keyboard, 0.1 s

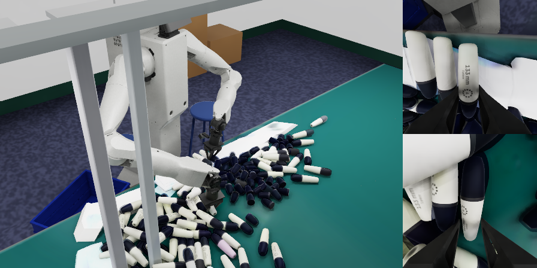R 47 1281 1257, -1 99 13, 89 -5 46, 42. L 52 1267 1630, -17 98 -8, 73 18 66, 35. Camera 1304, 0 56 83, 100 0 0

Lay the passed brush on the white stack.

R> r1 x24 L> w1 z11
